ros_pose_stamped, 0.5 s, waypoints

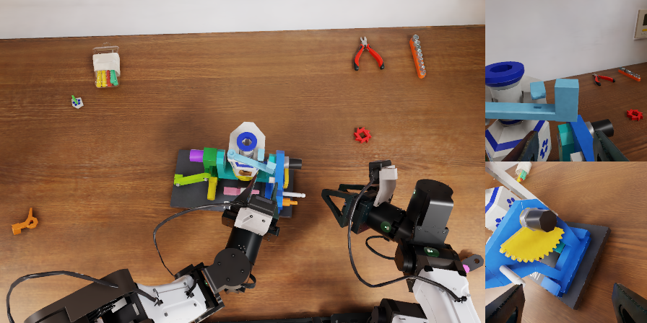R 260 -167 133, 62 65 -44, 34 -73 -59, 61. L 262 -20 190, 93 -37 -1, -37 -93 -3, 38. Camera 33 35 906, 36 -2 -93, -4 -100 1
right_pose: {position: {x: 0.2604, y: -0.1673, z: 0.1335}, orientation: {x: -0.848, y: -0.035, z: -0.383, w: 0.365}}
right_gripper: {position: 0.0610}
left_pose: {position: {x: 0.2625, y: -0.0202, z: 0.1904}, orientation: {x: 0.697, y: -0.145, z: 0.692, w: 0.122}}
left_gripper: {position: 0.0376}

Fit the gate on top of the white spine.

right_pose: {position: {x: 0.2602, y: -0.1671, z: 0.1335}, orientation: {x: -0.848, y: -0.035, z: -0.383, w: 0.366}}
right_gripper: {position: 0.0614}
left_pose: {position: {x: 0.2592, y: -0.0209, z: 0.2090}, orientation: {x: 0.682, y: -0.136, z: 0.706, w: 0.134}}
left_gripper: {position: 0.0383}
